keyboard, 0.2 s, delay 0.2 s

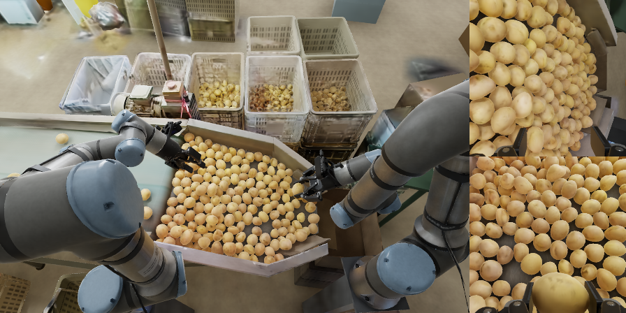R 210 921 467, -72 69 3, 10 6 99, 52. L -163 840 521, 64 77 -8, 76 -64 -13, 67. Camera 950, -2 83 56, 100 3 0

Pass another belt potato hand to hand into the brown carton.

R> d56 f12 s9 k2 q1 l5 x40 L> a58 w10 i1 e1 j4
